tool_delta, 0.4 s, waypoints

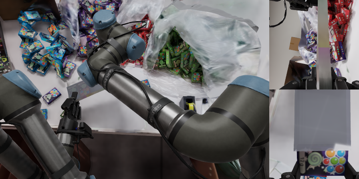R -78 876 483, 4 99 -13, -34 14 93, 70. L -249 899 399, 10 6 99, 21 97 -8, 23. Camera 1023, 0 90 43, 100 0 0

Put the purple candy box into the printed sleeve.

R517500496500480500499 L500500500500500500477
